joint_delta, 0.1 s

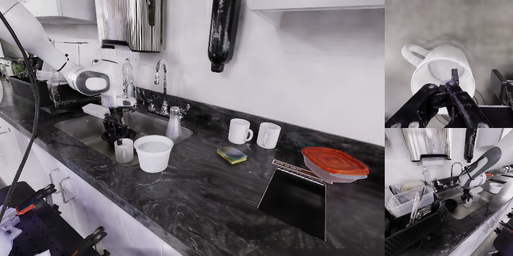R joints 81 46 -56 -123 56 135 -13, 497 209 85, -2 -4 -100, 2 100 -4, 46. Camera 31 -470 490, 79 48 -38, 55 -83 8

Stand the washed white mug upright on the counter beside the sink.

R487506513505520519481460
